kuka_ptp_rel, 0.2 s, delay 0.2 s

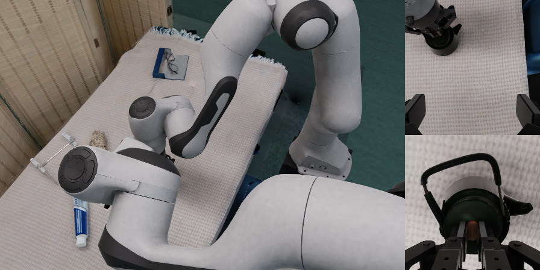R joints 17 21 21 -127 -14 146 80, 434 96 94, 1 0 -100, -97 -23 -1, 10. L joints -2 -41 14 -153 -12 111 58, 332 252 328, 3 -35 -94, -100 0 -3, 85. Camera 55 476 1044, 27 -50 -82, -89 -46 -1

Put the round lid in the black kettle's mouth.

R: GRIP(0.0)
